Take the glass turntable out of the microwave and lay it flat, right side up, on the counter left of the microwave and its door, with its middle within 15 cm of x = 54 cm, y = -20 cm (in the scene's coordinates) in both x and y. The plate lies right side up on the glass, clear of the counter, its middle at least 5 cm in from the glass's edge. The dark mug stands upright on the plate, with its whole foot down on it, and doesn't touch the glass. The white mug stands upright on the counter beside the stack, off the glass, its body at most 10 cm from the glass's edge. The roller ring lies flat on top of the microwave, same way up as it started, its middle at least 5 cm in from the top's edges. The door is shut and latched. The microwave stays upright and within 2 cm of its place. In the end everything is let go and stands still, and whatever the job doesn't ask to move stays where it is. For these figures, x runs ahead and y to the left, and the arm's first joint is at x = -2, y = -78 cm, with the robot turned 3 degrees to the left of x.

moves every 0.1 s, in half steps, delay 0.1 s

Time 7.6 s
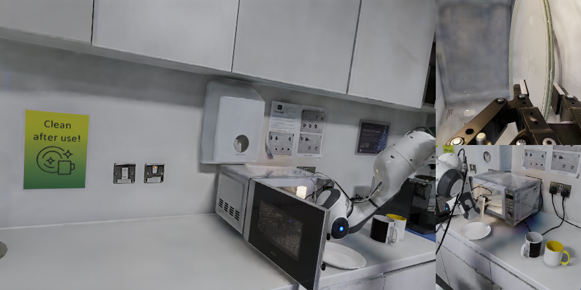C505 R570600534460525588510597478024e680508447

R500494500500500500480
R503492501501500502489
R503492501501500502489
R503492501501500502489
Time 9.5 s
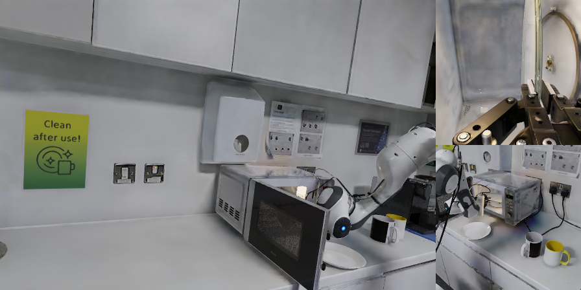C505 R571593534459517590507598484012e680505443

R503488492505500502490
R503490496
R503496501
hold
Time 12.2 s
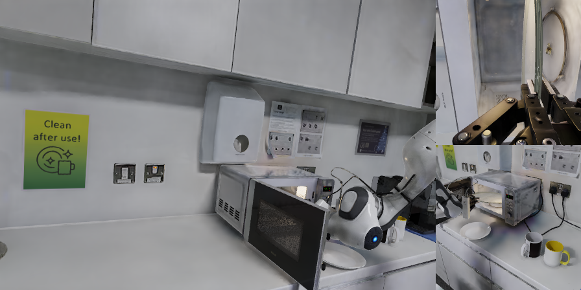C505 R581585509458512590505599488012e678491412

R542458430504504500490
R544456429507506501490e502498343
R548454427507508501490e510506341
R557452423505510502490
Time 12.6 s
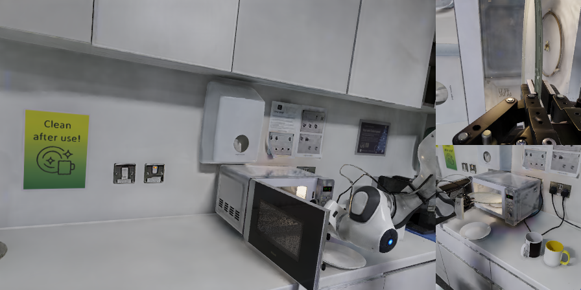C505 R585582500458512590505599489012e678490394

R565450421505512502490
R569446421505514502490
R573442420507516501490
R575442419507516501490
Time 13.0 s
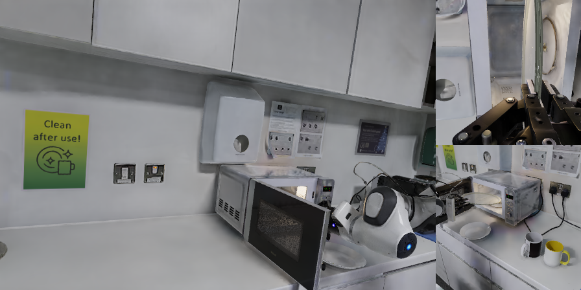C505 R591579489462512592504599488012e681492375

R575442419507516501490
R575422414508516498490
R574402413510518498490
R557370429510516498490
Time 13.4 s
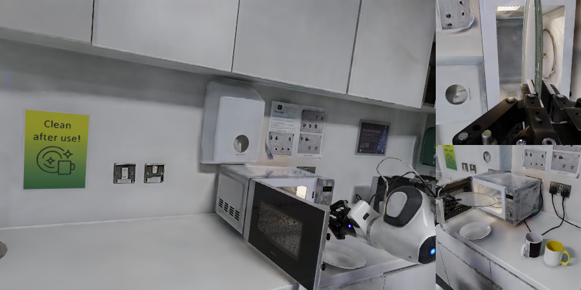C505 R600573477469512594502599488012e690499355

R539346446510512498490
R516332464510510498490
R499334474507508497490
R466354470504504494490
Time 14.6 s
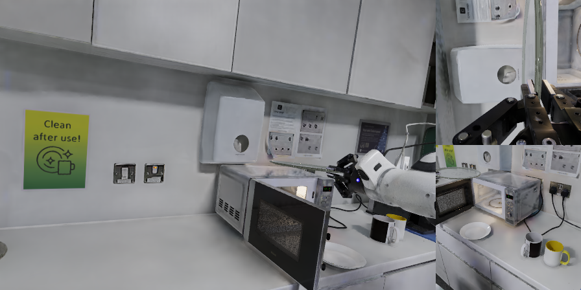C505 R587533456472505596499600495012e707508342

R387492466497494493490
R388492468497496493490
R387492466497496495490
R385492467497496495490
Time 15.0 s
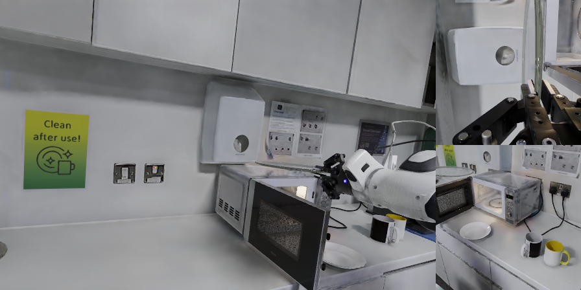C505 R576534450469505595500600495012e702505345

R385492467496494495490
R388492468496494497490
R388490468495494498490e423482534
R391490469495494498490
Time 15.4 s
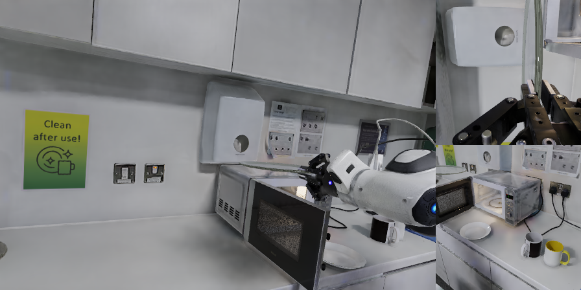C505 R561534442465505594502600496012e693502348

R390488467495494498490
R390486467497496499490
R390486467497496499490
R393496468496494500490
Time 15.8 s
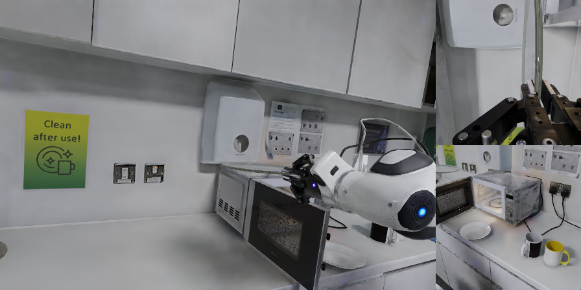C505 R547535435461505592503600496012e684501351

R396504471496494500490
R401508473494494501490
R414526481494496501490
R427538485495496503490
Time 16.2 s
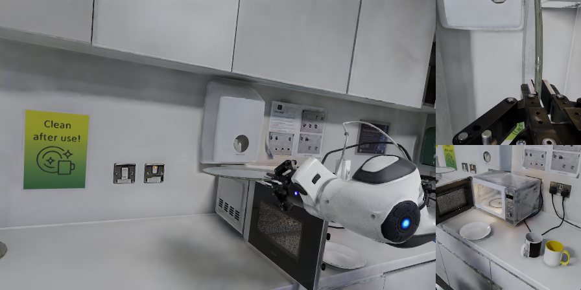C505 R535540428457506590504600496012e675503352

R436548490497496504490
R451554499
R460560503500496504490
R465560505500494504490
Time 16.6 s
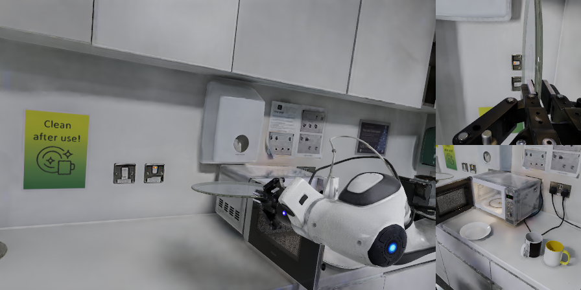C505 R529550426456508589505600494012e668505352

R473564508500494504490
R476568509502494504490e462554460
R477566508502494504490e462558460
R477566508503494505490
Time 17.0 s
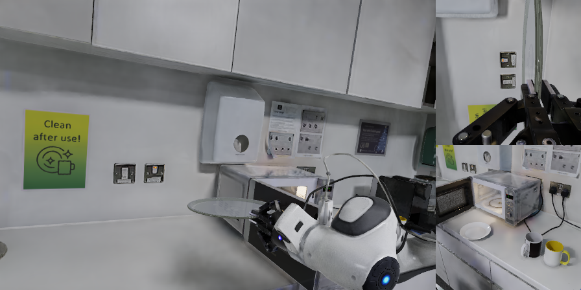C505 R528566426454509588506600493012e663512347

R477566507503494505490
R477568507503496505490
R474568506503494505490
R474568506501494506490
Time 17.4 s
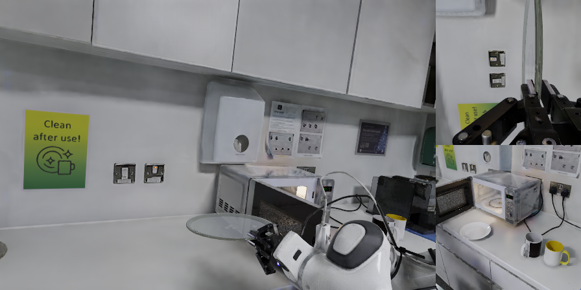C505 R529579427453508588506600494012e659519342

R474568506500494504490
R473560504500494504490
R473554504500494504490
R470540501500494504490e474550486
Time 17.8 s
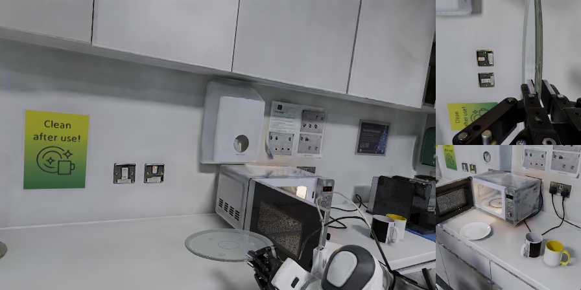C505 R530596428452508587506600494012e654529337

R469528499501494506490e475544489
R465518496501494506490
R464512495501496506490
R464512493498496505490
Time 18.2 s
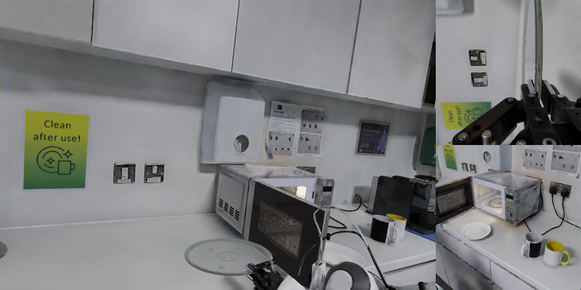C505 R531604429451508587506600495012e652535335

R464512493498496505490
R464512495496498506490
R464512495496498506490
R466502494496498506490
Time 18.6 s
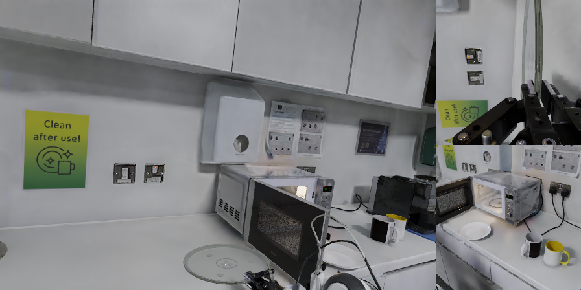C505 R530610429450507586506600496012e650539334

R466500494496498506490
R468498493495498504490
R470502492495500504490
R470504492495500503490
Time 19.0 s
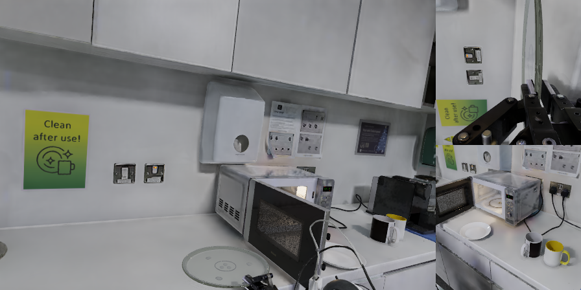C505 R530613429449505586505600497012e649542333

R472508491493500503490
R473512490493500503490
R475516489491500504490
R476512491491500504490
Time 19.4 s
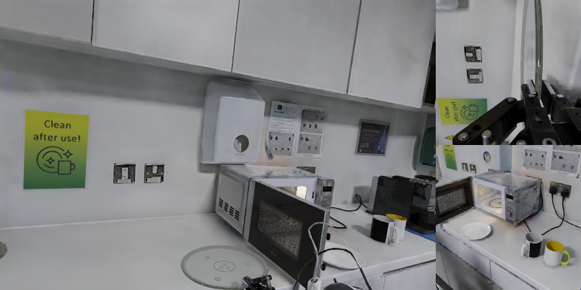C505 R529614429449504586505600498012e648544333

R476508491490500502490
R476504491490502502490
R476500491490502502490e489494510
R478500490490502502490e490494511
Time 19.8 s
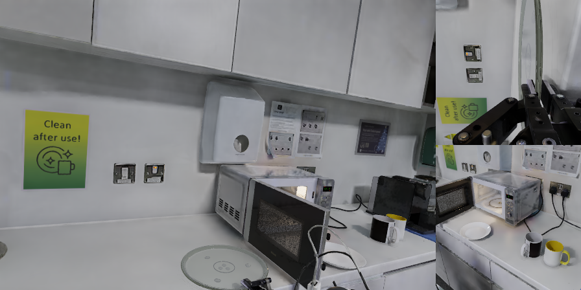C505 R529615429449504586505600498012e648546333

R478500490490502502490
R481500491491500500490
R484500494495500498490
R491500495
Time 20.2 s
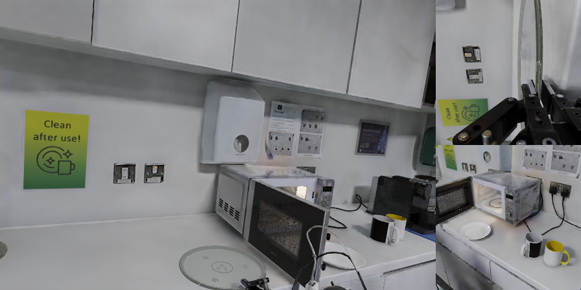C505 R527615429449505586502600496012e647546334

hold
hold
R504500498
R504500498
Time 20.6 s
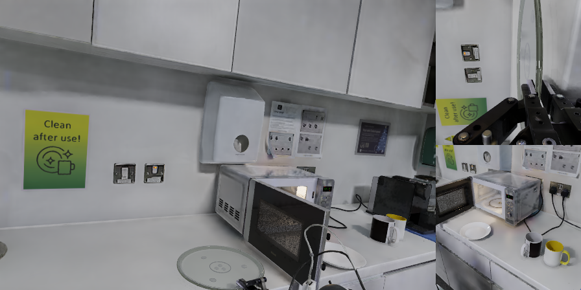C505 R526615428449506586503600495012e646546334

R504500498
R504500500
R504500500
R505500502
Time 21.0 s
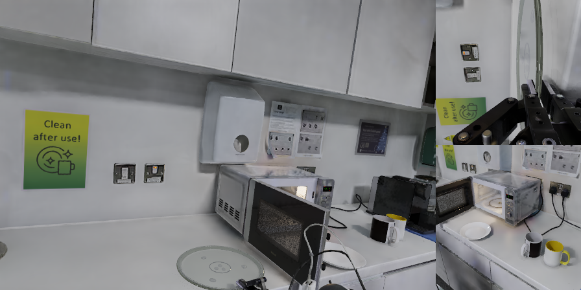C505 R525615428449506586504600495012e646545334

R505500502
R505500502
R505500502
R505500502
R505502502
R505496502499500498514
R504490503496500497508
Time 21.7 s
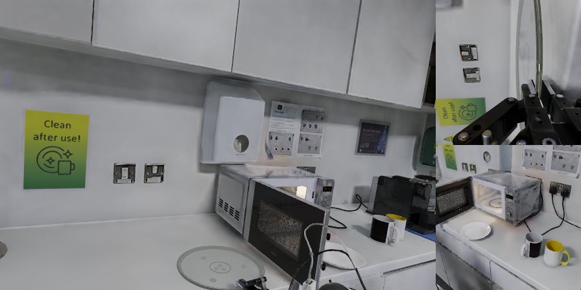C505 R526615428449507586504600494012e646545334

R501490502491500495510
R501494502484500490500
R499496503474500486500
R495496504465500481500
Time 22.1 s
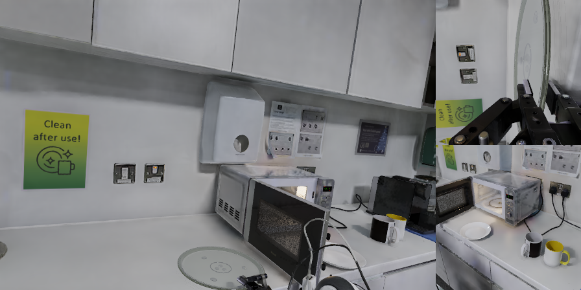C505 R526614428449512585507599491021e646541336

R495494504457500478507
R497492504452500474507
R503494496453502475507
R509498487454502477500
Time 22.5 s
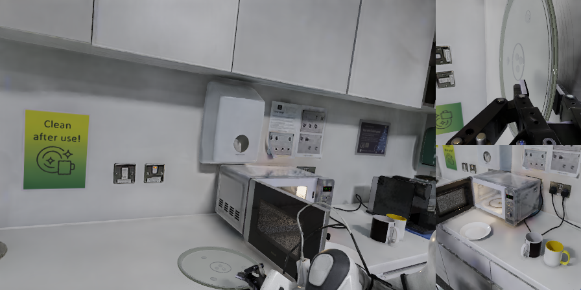C505 R526614429452532582518595474029e646529344

R518500463463500482500
R527502443469498486500
R533492429480498490500
R540480424488500493500
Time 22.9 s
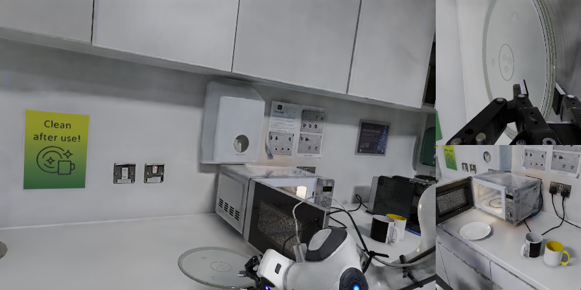C505 R528613427456550575526587458030e648516356

R554468431496506497500
R565460436503510501500e573456490
R585468456505516502495e574462483
R597478472508520503495
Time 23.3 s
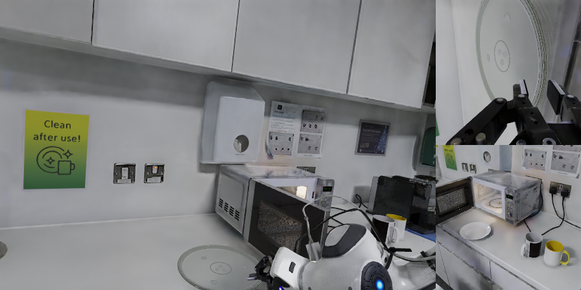C505 R534608417457552574527585455029e656508358

R605486484509524505495
R605488489510526507500
R604486491509528509500
R602484492510528511500
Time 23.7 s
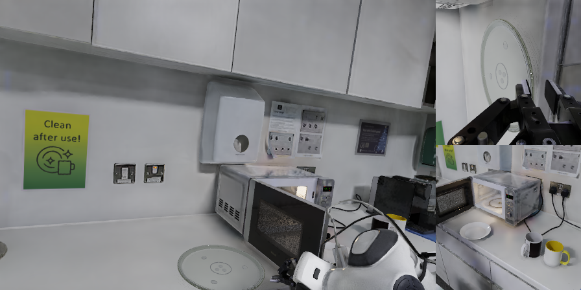C505 R548605415465548580523587457024e665504357

R601482495508528512500
R600482497507526510500
R599484505504526509500
R600484511502526510500e552476518
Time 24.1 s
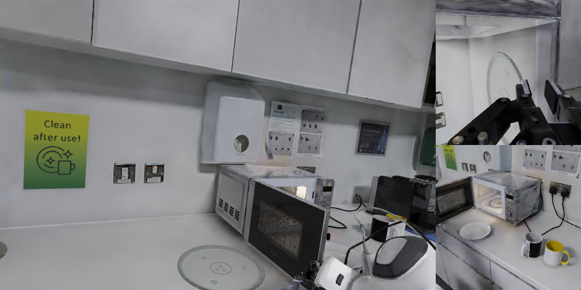C505 R563603414475544586517590459024e673500358

R597486519500524509500e550474527
R597486523498524510500
R594488527497522508500
R591490530495522509500
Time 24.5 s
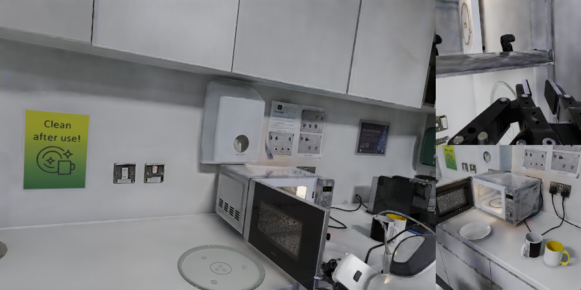C505 R578602418484544588512590457024e679496362

R590492533493522510500
R587488535493522510500
R585484540496520511500
R578478543498518510500
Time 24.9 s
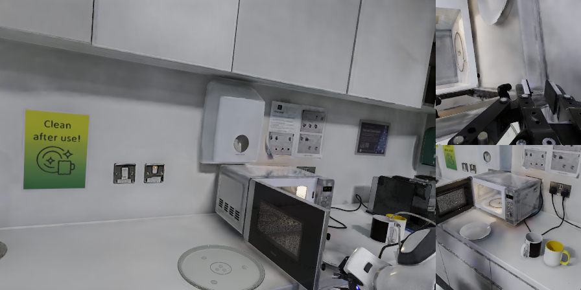C505 R592604423494550587509587451024e686493368

R569474554501512511500
R561470560501508511500
R555470567500504513500
R552470573500502513500
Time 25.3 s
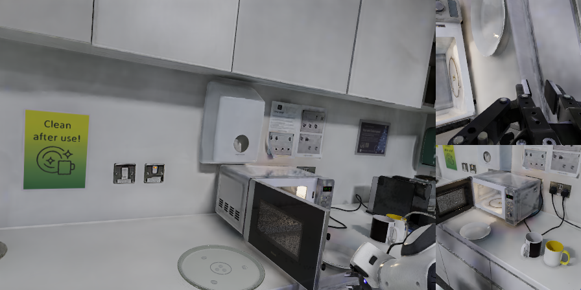C505 R604606431502553584506584447024e692492367

R547472577500502513500
R545474578501500513500
R541474578501498513500
R534472577503496512500
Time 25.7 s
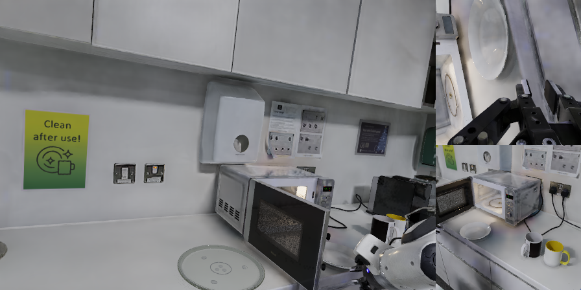C505 R614608442504558582503582442024e698494364

R523470564505496511500
R515468557507496510500
R510468550507496510500e520512477
R507468548507496510500e518510483
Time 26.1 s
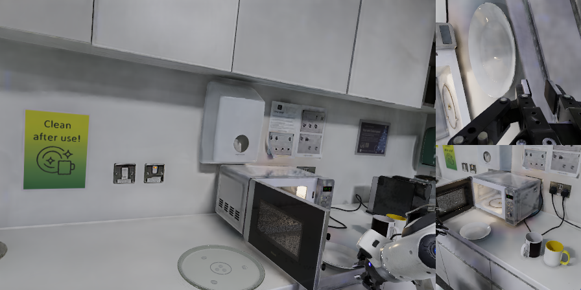C505 R619609449504560580502580440024e700494363

R504470542507496510500
R502470537505496511500
R495470527507498510500
R495468527507498510500
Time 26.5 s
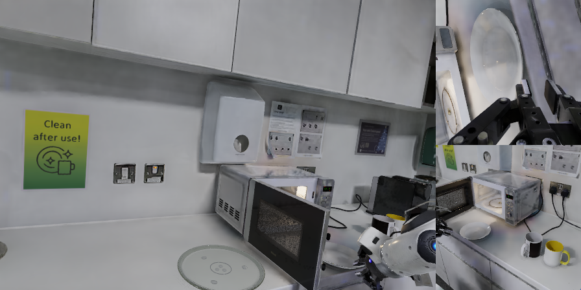C505 R622610454504561579503579439024e700494363

R494468525507496510500
R496468529507496510500
R498468529507496510500
R496466529509498509500e515508484
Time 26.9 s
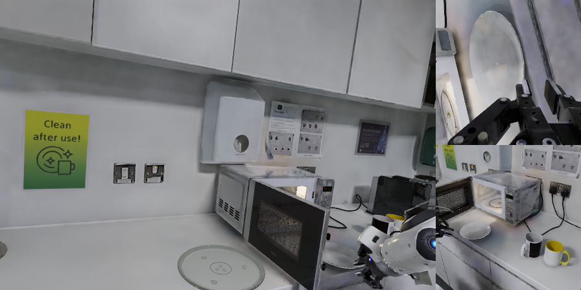C505 R624610456504561579502579438024e699494364

R492466521509498509500e517508485
R488466517509498509500
R486468513509498509500
R485468509509496509500
